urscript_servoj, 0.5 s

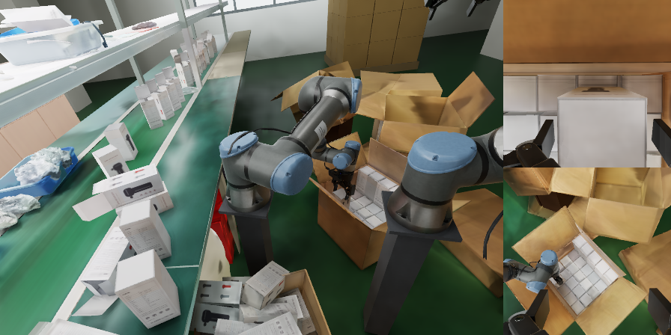R joints -72 -54 -111 -76 82 15, 376 -311 1176, 51 1 -86, 0 -100 -1, 88. L joints -112 -172 -78 -32 93 -153, 510 -86 318, -18 12 -98, 76 65 -6, 87. Camera -566 5 1314, 76 29 -59, 26 -96 -13
servoj([-1.2649, -0.9358, -1.9432, -1.3178, 1.4309, 0.2544]) # right
rq_move(0) # right
servoj([-1.9491, -3.0103, -1.3570, -0.5573, 1.6182, -2.6774]) # left
rq_move(2) # left

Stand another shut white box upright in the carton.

servoj([-1.9487, -2.9497, -1.4055, -0.5692, 1.6182, -2.6773]) # left
rq_move(1) # left
